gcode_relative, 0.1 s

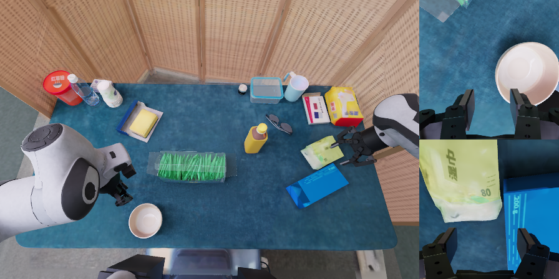R 534 -459 122, -14 34 -93, -90 -44 -2, 56. L 310 252 177, -16 -13 -98, -74 -64 20, 34. Camera 252 -10 841, 37 3 -93, 11 -99 1

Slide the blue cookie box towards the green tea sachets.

T1 G91 G1 X-3.5 Y-11.8 Z-1.7 A-2.0 B-0.8 C0.8 S56.2
T2 G91 G1 X0.0 Y0.0 Z0.0 A0.0 B0.0 C0.0 S33.7
